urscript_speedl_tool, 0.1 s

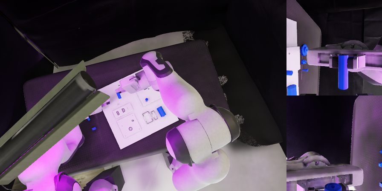R -121 1022 241, -91 17 -38, 16 99 7, 13. L -175 1023 188, 91 17 38, 15 -99 7, 37. Camera 1257, 0 98 21, 100 0 0

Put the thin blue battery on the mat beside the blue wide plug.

speedl(in_tool([0.000, 0.000, 0.000, 0.00, 0.00, 0.00]), a=5) # right
rq_move(255) # right
speedl(in_tool([0.007, -0.002, -0.001, 0.00, 0.00, 0.00]), a=5) # left
rq_move(136) # left
